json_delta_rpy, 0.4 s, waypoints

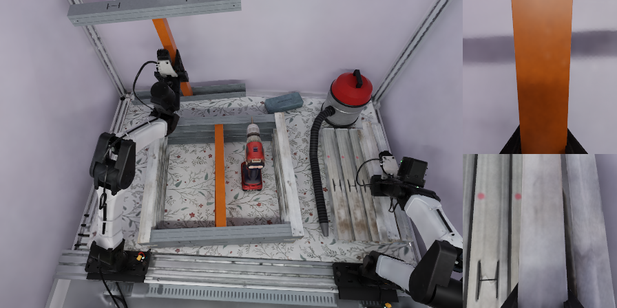R 299 -467 85, 55 -7 -83, 0 -100 9, 34. L 630 257 327, 93 5 35, 3 -100 6, 31. Camera -99 15 955, 49 3 -87, 5 -100 -1

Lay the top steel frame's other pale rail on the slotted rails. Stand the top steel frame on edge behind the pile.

{"right": {"position": {"x": 3.9, "y": 7.1, "z": -2.2}, "rotation": {"roll": 1.3, "pitch": -1.6, "yaw": 2.0}, "grip": 0.09}, "left": {"position": {"x": 9.1, "y": 9.9, "z": -32.2}, "rotation": {"roll": 3.2, "pitch": 3.4, "yaw": 2.4}, "grip": 0.11}}
